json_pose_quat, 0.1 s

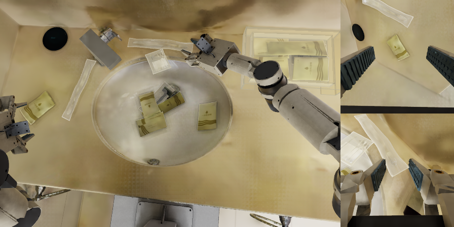R 662 -81 23, 50 59 -63, 81 -58 11, 39. L 374 316 141, 41 19 -89, -88 -16 -44, 76. Camera 280 -126 743, 22 11 -97, 10 -99 -9
{"right": {"position": [0.662, -0.081, 0.023], "rotation": [0.152, -0.793, -0.434, -0.401], "gripper": 0.039}, "left": {"position": [0.374, 0.316, 0.141], "rotation": [0.207, -0.756, 0.613, -0.101], "gripper": 0.076}}

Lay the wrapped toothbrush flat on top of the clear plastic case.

{"right": {"position": [0.658, -0.083, 0.024], "rotation": [0.148, -0.799, -0.419, -0.405], "gripper": 0.038}}
